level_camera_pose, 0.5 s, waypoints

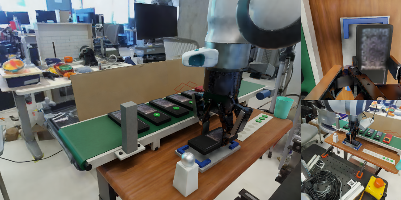R 157 251 403, 1 100 -2, 58 -2 -82, 53. Camera 295, 1 37 93, 100 -2 0
R539563351501600498558498418053

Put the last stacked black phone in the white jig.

R538565352500600500560500420035
